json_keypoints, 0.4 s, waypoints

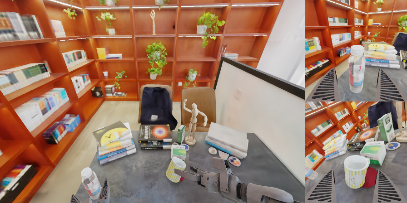R 415 -130 99, 60 63 -48, 41 -77 -49, 118. L 312 292 137, 81 47 -34, 50 -86 0, 119. Base. Camera 49 25 716, 86 1 -50, 0 -100 -1
{"right": {"points": [342.1, -206.4, 157.2, 386.2, -77.3, 133.6, 443.2, -183.3, 65.3]}, "left": {"points": [214.0, 235.8, 177.8, 346.5, 232.3, 137.2, 276.8, 352.5, 136.8]}, "base": [0.0, 0.0, 0.000]}

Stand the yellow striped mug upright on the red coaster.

{"right": {"points": [373.6, -177.2, 140.2, 418.7, -47.9, 118.2, 473.2, -154.3, 46.3]}, "base": [-0.2, 0.2, 0.000]}
